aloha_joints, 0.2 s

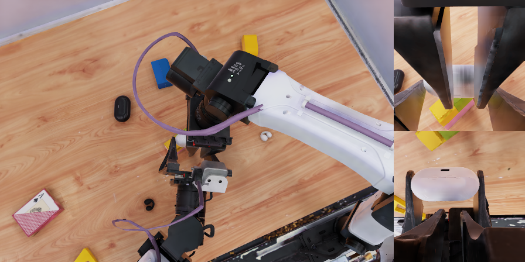R joints 33 106 92 -66 -11 58, 278 -57 134, 4 24 -97, -41 -88 -24, 20. L joints -64 114 39 77 -37 17, 297 -52 109, 89 -45 1, -43 -86 -26, 68. Camera 157 -6 755, 24 -10 -96, -39 -92 0
[-1.122, 1.986, 0.676, 1.343, -0.648, 0.289, 0.75, 0.570, 1.857, 1.605, -1.144, -0.189, 1.019, 0.22]

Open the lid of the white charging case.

[-1.122, 1.986, 0.676, 1.340, -0.648, 0.289, 0.60, 0.576, 1.863, 1.584, -1.083, -0.180, 1.032, 0.22]
